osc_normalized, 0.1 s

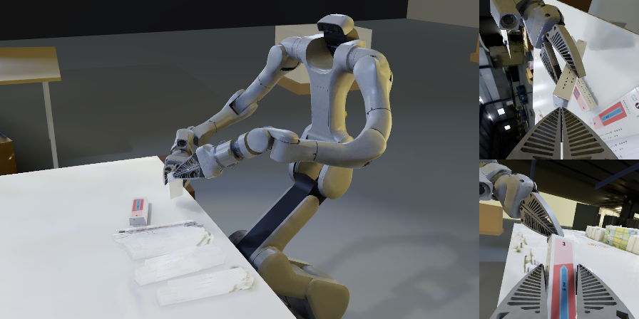R 349 -77 117, 58 81 -11, 81 -56 15, 53. L 373 -16 170, 44 -76 -47, -8 49 -87, 0. Base. Camera 1161 1427 816, -55 -76 -34, -81 58 0

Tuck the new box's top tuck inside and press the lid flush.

[0.000, 0.000, 0.000, 0.000, 0.000, 0.000, 0.27, -0.010, -0.007, -0.009, 0.000, 0.000, 0.000, 1.00, 0.000, 0.000, 0.000]
